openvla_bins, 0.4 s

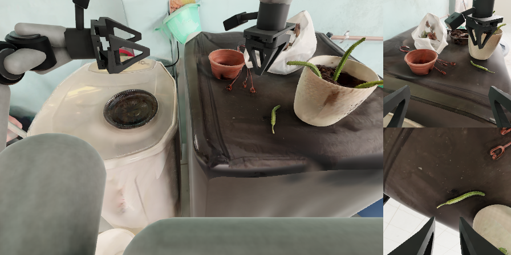R 168 -142 451, 6 75 66, 72 -49 49, 26. L -112 -183 411, 92 -16 35, 36 66 -66, 89. Base. Camera 363, -1 -70 -72

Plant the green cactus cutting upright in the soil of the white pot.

121 139 127 134 131 138 189 128 128 128 128 128 128 252 128 128 128
